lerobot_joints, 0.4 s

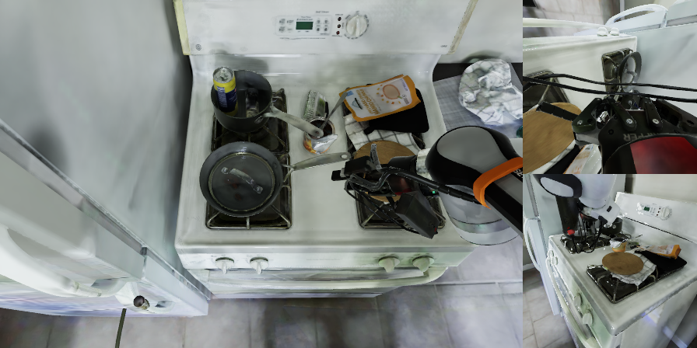R joints 10 -17 -11 -143 58 129 -24, 494 130 172, 28 69 -67, 15 65 74, 49. Camera 192 325 833, 44 -3 -90, -6 -100 0
{"j1.pos": 10.3, "j2.pos": -17.3, "j3.pos": -10.7, "j4.pos": -142.6, "j5.pos": 58.4, "j6.pos": 129.4, "j7.pos": -23.8, "grip.pos": 56}

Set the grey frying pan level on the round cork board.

{"j1.pos": 11.4, "j2.pos": -14.4, "j3.pos": -11.6, "j4.pos": -141.0, "j5.pos": 65.2, "j6.pos": 131.5, "j7.pos": -28.5, "grip.pos": 57}
